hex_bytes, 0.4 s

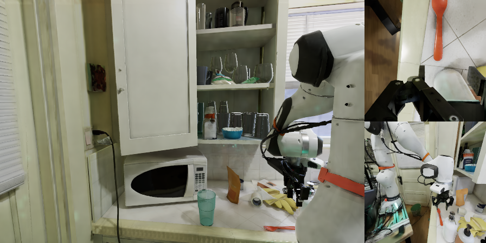R 483 431 724, 0 100 1, 3 -1 100, 62. Camera 569, 0 10 99, 100 2 0

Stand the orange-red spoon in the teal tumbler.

7B67F6B208087EB7D34B7
